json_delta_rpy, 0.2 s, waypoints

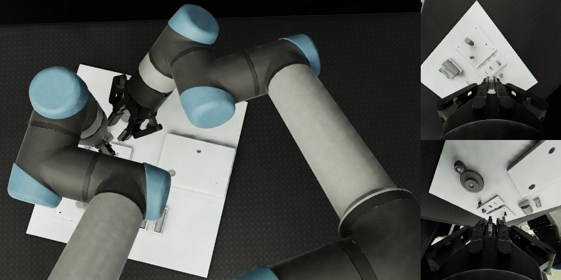R 522 197 116, -36 55 -75, -84 -54 0, 30. L 497 237 116, 0 0 -100, 84 54 0, 11. Camera 246 34 1099, 24 -1 -97, -5 -100 0

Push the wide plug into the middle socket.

{"right": {"position": {"x": 22.5, "y": -34.0, "z": 48.0}, "rotation": {"roll": -5.3, "pitch": -3.9, "yaw": 0.2}, "grip": 0.36}, "left": {"grip": 0.00}}
